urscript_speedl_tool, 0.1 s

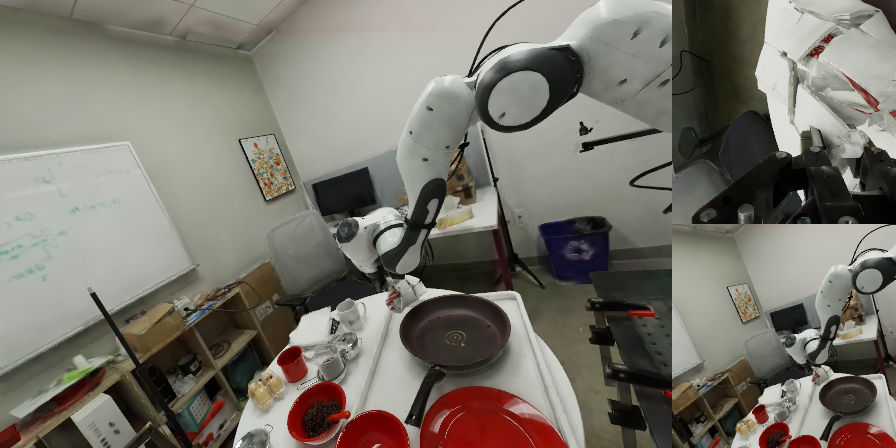R 22 433 843, 17 78 60, -35 62 -71, 21. Camera 626, -8 21 97, 94 35 0

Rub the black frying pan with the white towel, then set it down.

speedl(in_tool([0.104, 0.031, -0.038, -0.07, 0.01, 0.03]), a=5)
rq_move(255)
